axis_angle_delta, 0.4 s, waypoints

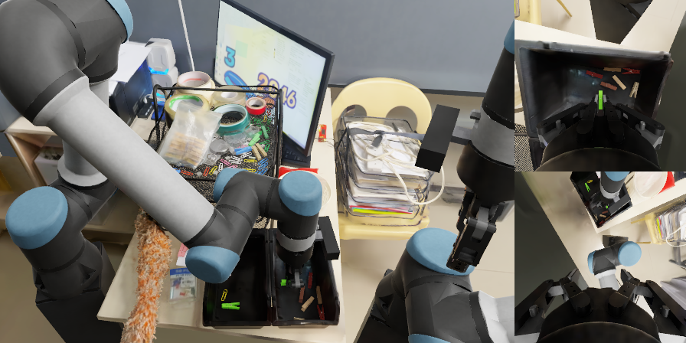R -128 -327 409, 0 -8 -100, 91 -41 3, 85. L 10 -127 50, 1 -1 -100, -98 -20 0, 8. Camera -448 -87 794, 73 6 -68, 10 -99 2

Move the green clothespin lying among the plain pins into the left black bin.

right position: 0.0 0.0 0.0
left position: 0.0 3.1 15.5; rotation: -0.95 -0.07 -0.30 4.9; gripper: 0.0
